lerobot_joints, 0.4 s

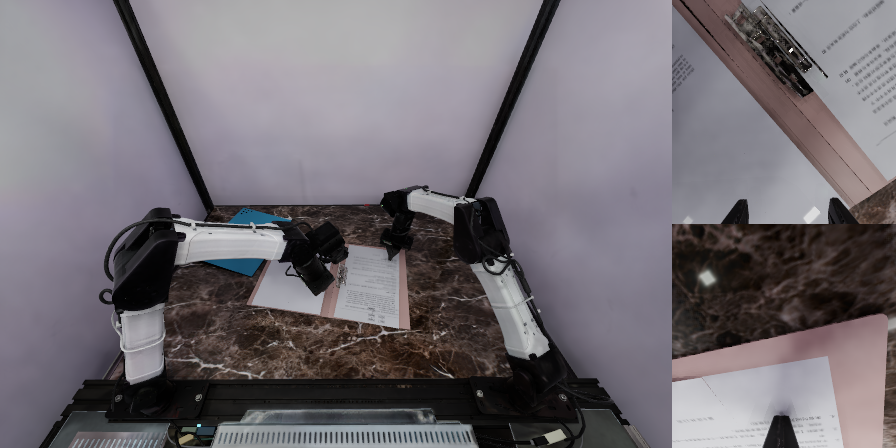R joints 26 143 122 -71 -9 51, 422 -187 15, -10 13 -99, -46 -88 -7, 0. L joints -56 112 84 -44 -11 -3, 269 55 80, 31 -14 -94, -76 -64 -15, 44. Camera -165 3 675, 76 0 -65, 0 -100 -1
{"right_j1.pos": 26.3, "right_j2.pos": 143.1, "right_j3.pos": 122.3, "right_j4.pos": -71.1, "right_j5.pos": -8.7, "right_j6.pos": 50.5, "right_grip.pos": 0, "left_j1.pos": -56.4, "left_j2.pos": 111.9, "left_j3.pos": 84.1, "left_j4.pos": -43.5, "left_j5.pos": -11.2, "left_j6.pos": -2.9, "left_grip.pos": 46}

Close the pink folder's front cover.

{"right_j1.pos": 25.6, "right_j2.pos": 145.5, "right_j3.pos": 120.8, "right_j4.pos": -69.5, "right_j5.pos": -6.5, "right_j6.pos": 50.7, "right_grip.pos": 0, "left_j1.pos": -55.2, "left_j2.pos": 105.1, "left_j3.pos": 71.2, "left_j4.pos": -33.9, "left_j5.pos": -12.0, "left_j6.pos": -24.0, "left_grip.pos": 53}
